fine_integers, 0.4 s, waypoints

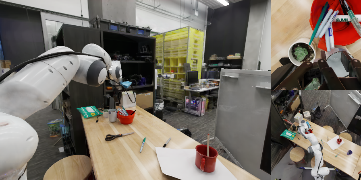R 748 269 148, 9 1 -100, -93 -36 -9, 34. Camera -38 -409 460, 82 54 -19, 55 -84 0
74825,26909,14763,-25417,17418,-1123,3379

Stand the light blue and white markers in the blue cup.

75120,26628,9681,-25747,16996,-988,3417
